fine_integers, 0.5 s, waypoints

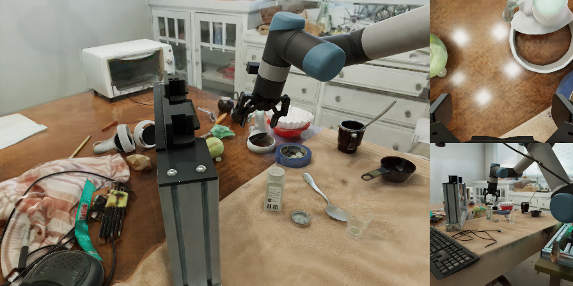R 779 -8 116, 21 4 -98, -53 -83 -15, 85. Camera 316 595 498, 63 -59 -51, -69 -72 -2
77891,-770,11635,-29027,8710,-2912,8453

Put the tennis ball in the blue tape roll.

88211,7208,10080,-28785,-1269,-5730,8471
